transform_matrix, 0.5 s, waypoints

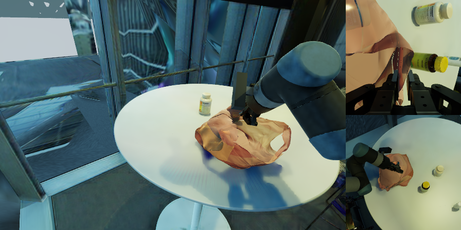R 547 -6 138, 54 -48 -69, 45 -53 72, 10. Camera 307 477 393, 68 -53 -50, -61 -80 2
matrix: 0.712 0.445 0.542 0.547 0.698 -0.533 -0.479 -0.006 0.076 0.719 -0.690 0.138; gripper: 0.010

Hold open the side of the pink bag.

matrix: 0.655 0.258 0.711 0.508 0.661 -0.652 -0.372 -0.031 0.368 0.713 -0.597 0.173; gripper: 0.000
